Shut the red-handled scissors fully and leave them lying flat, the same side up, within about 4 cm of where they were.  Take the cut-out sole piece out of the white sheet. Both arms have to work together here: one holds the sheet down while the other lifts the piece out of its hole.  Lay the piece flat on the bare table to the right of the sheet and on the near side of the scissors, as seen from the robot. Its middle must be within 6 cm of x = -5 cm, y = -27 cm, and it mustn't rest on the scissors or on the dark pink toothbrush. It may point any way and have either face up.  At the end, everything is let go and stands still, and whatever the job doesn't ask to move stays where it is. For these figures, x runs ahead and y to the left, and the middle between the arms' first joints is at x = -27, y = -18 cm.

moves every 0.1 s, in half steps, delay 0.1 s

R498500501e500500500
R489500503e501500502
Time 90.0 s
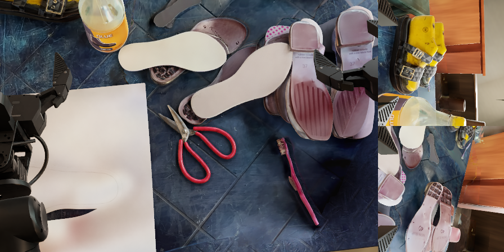C576 R564727350460556572586497550108e589722230 L423736348495529596600501505108e440728202

R478498504501496502500e502498507
R467496507501494502500e506498510
R460498509501494502500e508496515
R446500508499494502500e509496519
R440502506499492502500e509494521
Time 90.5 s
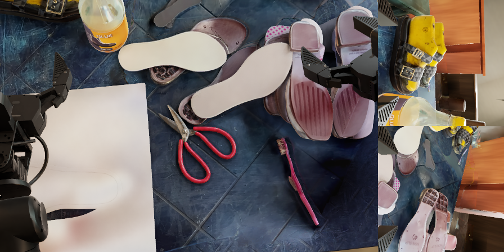C576 R557726352457555571585499553108e590721232 L423736348495529596600501505108e440728202

R431500503499490504500e510494524
R427502500497490503500e512492524
R424506495496490501500e513490527
R422508488496490501500e513490527
R421512480494488500500e514490525
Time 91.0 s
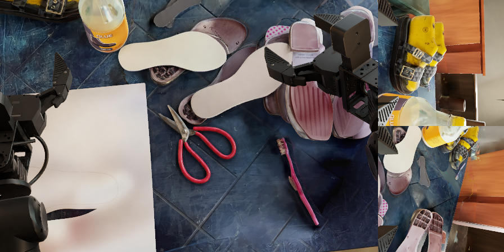C576 R539727352450555567581502559108e593719238 L423736348495529596600501505108e440728202

R423518472492488498500e515488527
R425522464493488496500e517486528
R430524455491488495500e517486528
R437528449488488492500e515484529
R447530445488488490500e514484531
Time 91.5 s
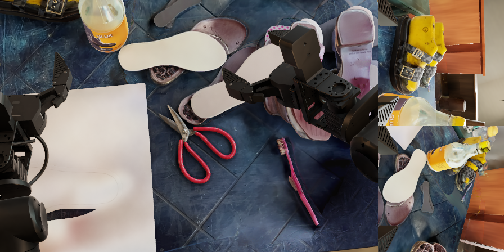C576 R520732343445561557575506566108e596716244 L423736348495529596600501505108e440728202

R454532441489488488500e517482528
R465534434487488486500e518482526
R475534433487488486500e516482525
R486532434488488484500e516482523
R496534432488490482500e516480523
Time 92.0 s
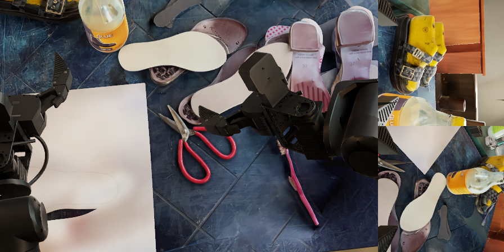C576 R510740325447573543568506573108e600712252 L423736348495529596600501505108e440728202

R503530437490490483500e517480521
R509528438490488483500e515482519
R516526442490490483500e513482520
R521522448490490483500e514482518
R524520451492492483500e512484518
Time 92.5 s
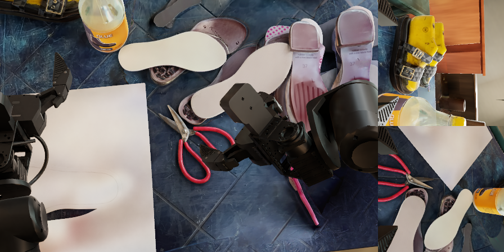C576 R511746310454583533562504578108e604708256 L423736348495529596600501505108e440728202

R526514460494492484500e510484515
R525512461494492486500e509486513
R525510472495494488500e509488513
R522510475495496488500e508488508
R520506481496496491500e506490510
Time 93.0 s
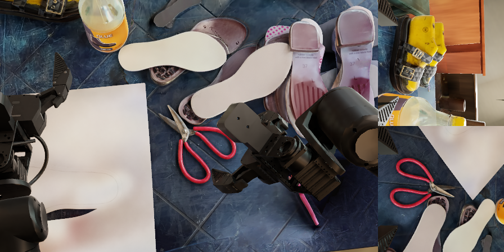C576 R517749301463589526558501582108e606705259 L423736348495529596600501505108e440728202

R514504487498496493500e505494505
R510502494e503496503
R503502497e501498502
hold
hold
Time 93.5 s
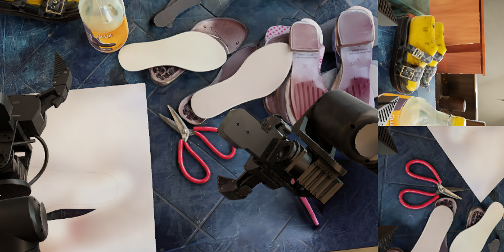C576 R519750298466591524556500583108e607703260 L423736348495529596600501505108e439728201

hold
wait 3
R498504501498502499460 L504506480494514507475
R496506501497504497460 L508512463486526513475
R494508500497504497460e507476525 L503514453482530518479
R492508500497504497472e511472528 L507510454483530516490e411470471
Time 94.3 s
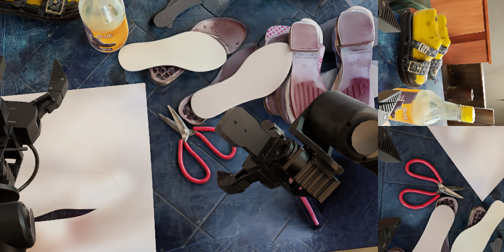C576 R519750298467592523558500581081e606703261 L425737343505535594600507493089e432726199

R497506503499504496488 L507512452483530516500e412464473
R494508500497502495500 L509514453482532518500
R492508500497504495500e498484522 L511516453483532516500
R490508499497504497500e500482523 L509514453483530516500
R496508501497504497500 L509516453483530516500
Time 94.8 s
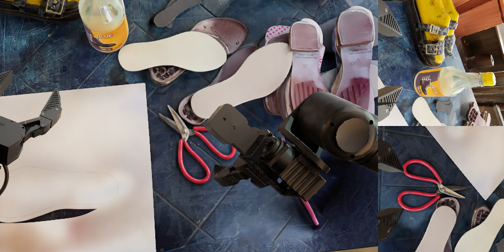C576 R517752298471593522561500579062e607699266 L427740331524550583592517464084e413717194

R494508500497504497500 L511516453483532516500
R492506500497504497500 L509516453483532516500
R488506499497504497500e491490518 L509514453483532516500
R489508501497504497500e492486521 L509512455485532517500
R494508500497504495500 L509512455485532517500
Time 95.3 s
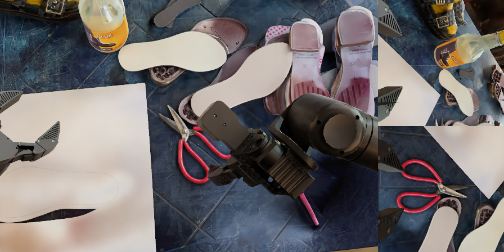C576 R515754298475595520564501577062e605697270 L429744319537566565575521437084e398705193

R494508500497504495500 L507514454483530516500
R490506499497504497500 L506514456483530516500
R489506501e493488517 L506514456485532517500
R489508501497504497500e495484519 L507514454484532518500
R495508503497504495500 L507514454482530518500
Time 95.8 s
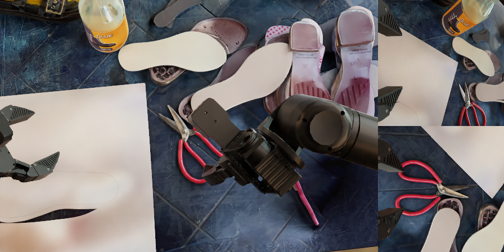C576 R514756298478596519567501574062e602696273 L431748307542580543551519416084e389694197

R494508500497504497500 L509512455483532516500
R490506499497504497500 L511510455484532514500
R490506499e489488518 L506512456483532516500
R490506499499504498500e492482521 L507512460485528515500
R497506503499504496500 L505510468488524511500
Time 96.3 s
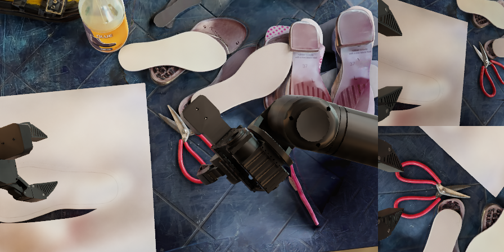C576 R512758299482597517570500571062e600694277 L433751293538591517521509403084e385687203

R496504501 L504508472491520510500
R494502500 L502504486496510507500
R496502499498500499500e498484514 L503502488496508505500
R496502499e499480516 L502502486495510505500
R499502504501502498500 L504504485495512505500
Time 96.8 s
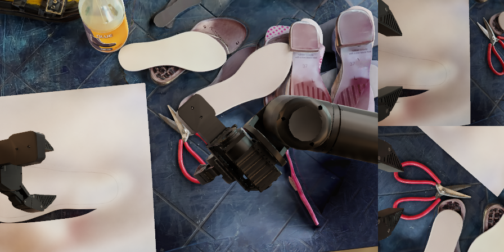C576 R511758298484597516571500571062e599692279 L434753289534594508509505401084e385687205

L504504487495510505500
R494504498498502499500 L504504487495510505500
R496504499e496482513 L503504488495510505500
R496502499e499478516 L502502492497506503500
hold
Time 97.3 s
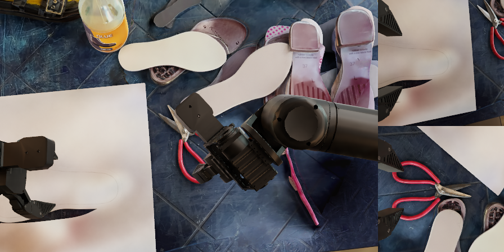C576 R511759299485598516572500569062e598690280 L435754285530595500501500400084e385687207

hold
hold
hold
hold
hold
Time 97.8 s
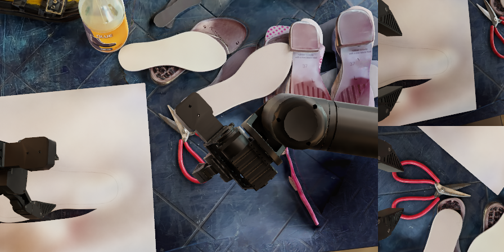C576 R511759299485598516572500570062e598689282 L435754285530595500500500400084e385687207

hold
hold
hold
R492516506
R487528511
R487532511
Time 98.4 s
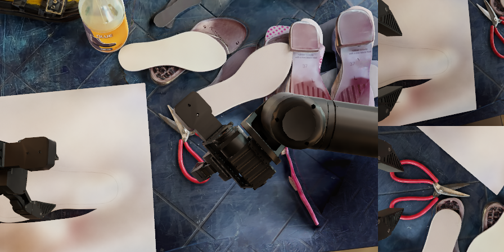C576 R510760300484597516572500569062e598689282 L435754285530595500500500400084e385687207

R490526507
R495516503
R498514499
R498516499e496496505
R499518498e496496505
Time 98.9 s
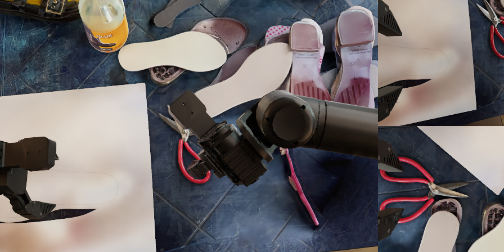C576 R508765301484597516572500569062e595690282 L435754285530595500500500400084e385687207

R501516502
R501518502
R499516502
R498510499
R498504499
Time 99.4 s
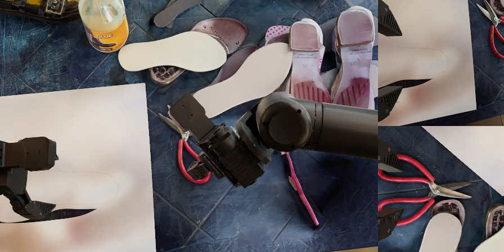C576 R508769302485598516572500570062e595690282 L435754285530595500500500400084e385687207

hold
hold
R500502500498500499460
R500502500498500499460
R500500500500500500460
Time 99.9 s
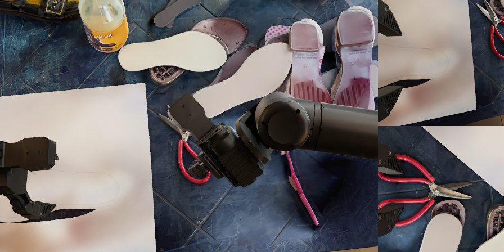C576 R508769301485598515572500569044e595690282 L435754285530595500500500400084e385687207

R500498500500500500475
R500498500500500500486
R500500500500500500489
R500500500500500500490
R500500500500500500490
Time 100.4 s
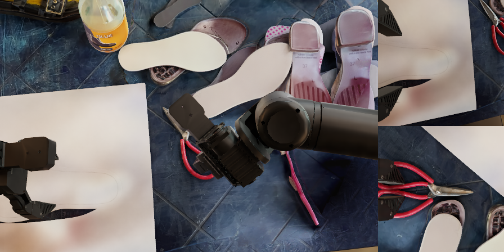C576 R508769301485598515572500570020e595690282 L435754285530595500500500400084e385687207

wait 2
R500498500500500500514 L507512498
R500498500500500500512 L514522496
R499468498500500500510 L519526493
R497438495 L517522492
R494430500503498503500 L512518493
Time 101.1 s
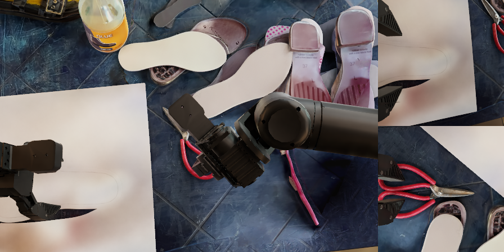C576 R508766300485598515572500570031e594690283 L437757285529596501500500400084e386689207

R467458514506494508500 L512518495
R442482523509490511500 L514520496
R431492522509488511500 L514520494
R431494522507488510500 L512522493
R430496526507488510500 L512522495
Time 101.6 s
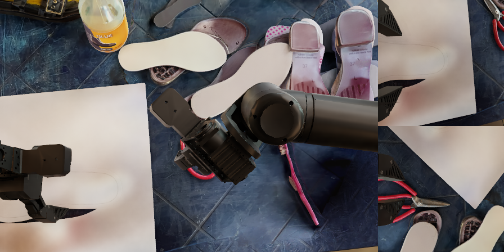C576 R497758304477596519566501575031e590688286 L439761284529596501500501400084e387691208

R432496527508490508500 L512520495
R431496524508490508500 L510518494
R429496524509488511500 L507518496
R434498521507488510500 L505518497
R434498521508488508500 L503516497
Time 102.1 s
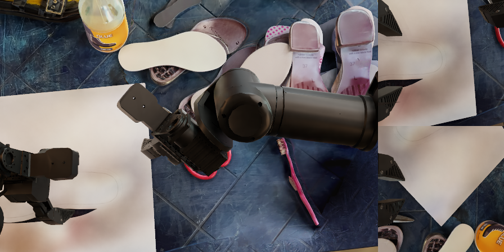C576 R479758310466591523559501581031e579689288 L441765283529596501500500400084e388693208

R431498524508488508500 L503516497
R432498520508490508500 L503514497
R463500512505494505500 L503510497
R477516506503496503500 L502508499
R481530509503498503500 L502510499
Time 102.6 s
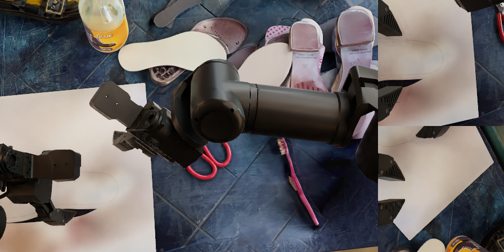C576 R466758314458587525552500586031e571689290 L442768283529596500500500400084e389694208

R481534503 L502510499
R485530500499498502500 L501510496
R487524503 L503508497
R491518502500498500500 L502506499
R496514499 L502508499
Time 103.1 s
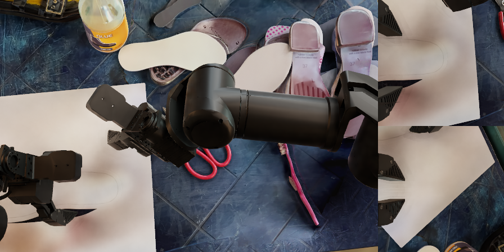C576 R461764315456586525550500587031e568690289 L442769283530596500500500400084e389694207

R498514499 L501508498
R500516500 L501508498
R501518498 L501510498
R499516498 L502510499
R499510498 L502508499
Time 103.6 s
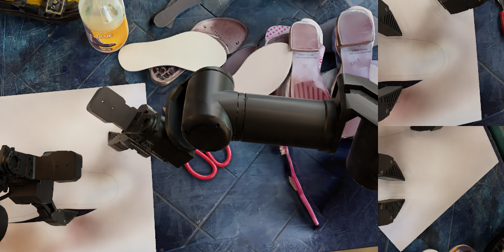C576 R461768316456586525550500587031e568691288 L442771283529596500500500400084e390695208

R499504498 L502504499
R501504498
R501504498
R501504498
R501504498
R501504498
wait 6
L501502504
L501504511
L500504515
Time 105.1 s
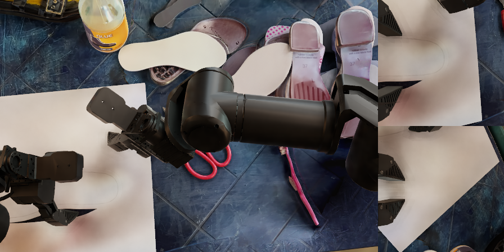C576 R461768316456586525550500587031e567691288 L442772284530595500500500400084e390696208

L499500512
R501504498 L499504510
R501504496 L500508506
R501504496 L500508506
R501504496 L500506506
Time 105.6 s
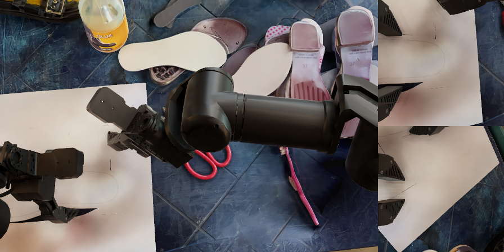C576 R461768316456586526550500587031e567691288 L442772285530595499500499400084e391696209

R501504496 L500500500
R501504496 L500500500
R501504496 L500492500
R501502496 L500492500
R501502496 L500494500
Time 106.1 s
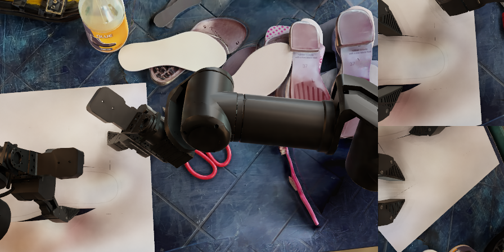C576 R461768316456586526550500587031e567691288 L442772285530595500500500400084e391696209

R501502496
R501502496
R501502496
R501502496
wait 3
L499498504500500500495
L496498505500500500495
L498498506500500500495
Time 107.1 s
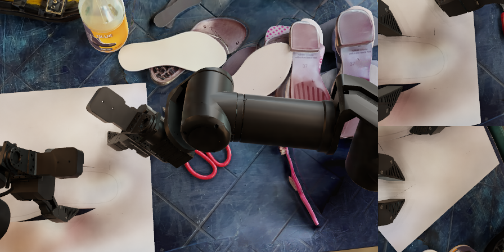C576 R461768316456586526550500587031e567691288 L442771285530596500500500400082e391696209

L501500504500500500490
L501500502500500500490
L500502500500500500490
L500490500500500500490
L500478500500500500490
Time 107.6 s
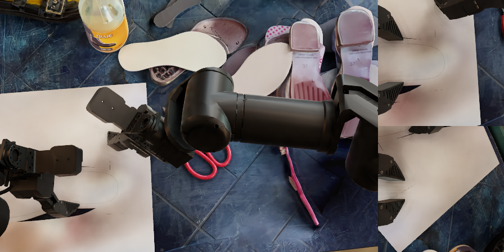C576 R461768316456586526550500587031e567691288 L442771286530595500500500400069e390696210

L500444500500500500492
L499416504
L500440508
L500478506
hold
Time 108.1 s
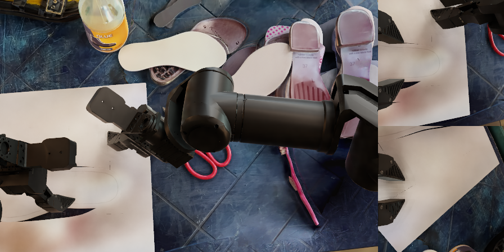C576 R461768316456586526550500587031e567691288 L441759286530596500500500400061e388693210

hold
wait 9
L501520496500500500523
L500536492500500500523
L499542487500500500518
L500534492500500500507
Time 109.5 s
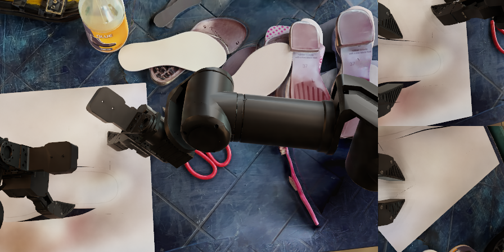C576 R461768316456586526550500587031e567691288 L442763285530595500500500400079e389693209

L500526494
L501516498
L501514498
L500514500
L500516500
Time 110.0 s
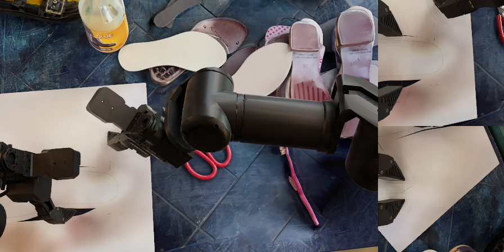C576 R461768316456586526550500587031e567691288 L441768284530595500500500400083e389694208

L502518501
L502518501
L501514498
L500506500
hold
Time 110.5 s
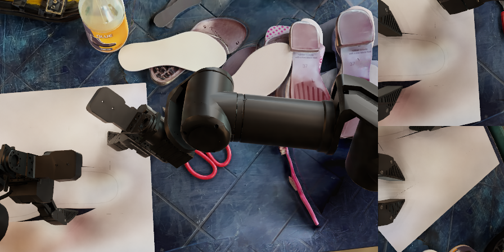C576 R461768316456586526550500587031e567691288 L442771284530595500501500400083e390695208

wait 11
L500502506
L501504513
L500504515
L499502510
L500504508
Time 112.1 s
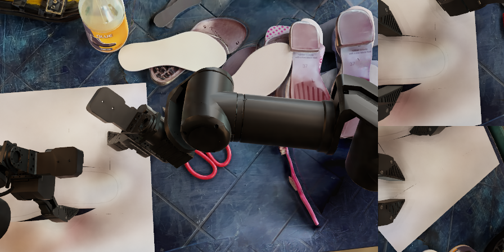C576 R461768316456586526550500587031e567691288 L442772285530595499500499400083e391697209

L499508504
L499506502
L500504500
L500504500
L500504500
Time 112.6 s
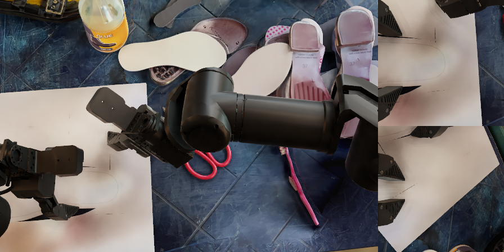C576 R461768316456586526550500587031e567691288 L442772286530595500500500400083e391697210

L500504500
L500504500
L500504500
L500504500
L500504500
L500504500
L500504500
L500504500
L499504502
L500500500500500500495
L498496499500500500495
L498498499500500500495
L499500498500500500490
L501500498500500500490
L501500498500500500490
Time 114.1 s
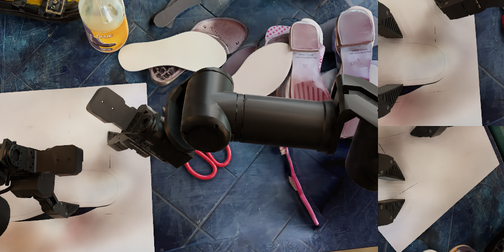C576 R461768316456586526550500587031e567691288 L442772286530595500500500400077e391697210

L499490496500500500490
L499478496500500500495
L500444500500500500495
L499416502500500500495
L500438508502500499505
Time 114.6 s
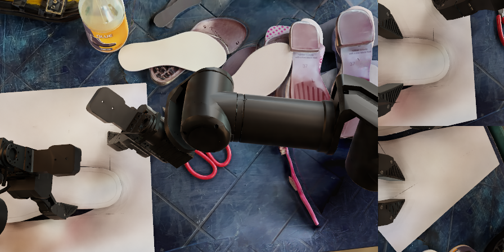C576 R461768316456586526550500587031e567691288 L442765285530595499500499400075e390695209

L500476506
hold
hold
hold
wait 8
R511476499 L528500496
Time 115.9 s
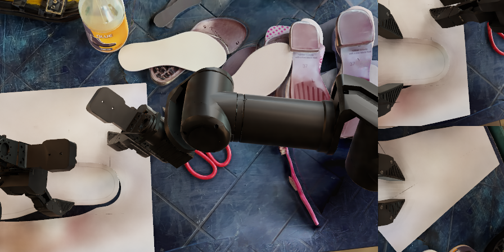C576 R461768316456586526550500587031e568691288 L442760286530595500500500400075e389694210

R520448502 L559498490500498500500
R522426517 L577498484
R528424533507504504500 L577496486
R543434533505504504500 L577496486500500500500
R551442533505506504500 L577496486
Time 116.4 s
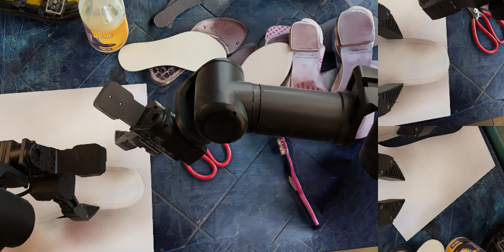C576 R469757315457587524549501587031e575687290 L457759283530595501502500400075e394699214

R554450538505508504500 L577496484
R561464536505506505500 L577496486500500500500
R564470537505508504500 L577496486e526514541
R566470537505508504500 L577496484e527510545
R563468534505508504500 L575496486
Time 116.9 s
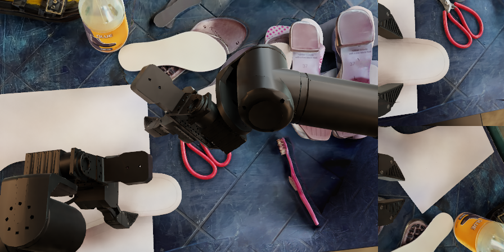C576 R484751320457586527553501585031e590683288 L475759280530596501503500400075e402705222

R564470537505508504500e560488480 L575498486501500498500
R564470533505508505500e558488477 L575498486
R567472536505508504500 L575496484e543508554
R567472536505508504500 L575496484e546504557
R565470535505508504500 L572498487501500502500
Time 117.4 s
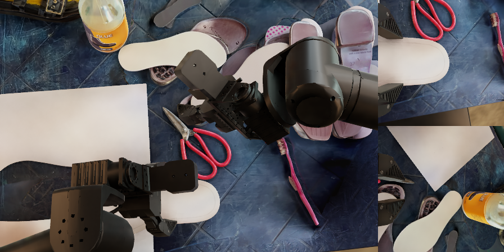C576 R501747325457585530557501582031e604680283 L494758276531595502504500400075e412708233

R567468536505508504500 L572502487
R565468535505508504500 L573504485
R566468537507508504500 L570508487
R567470536508508502500 L570510487
R567470536506508502500 L569514484
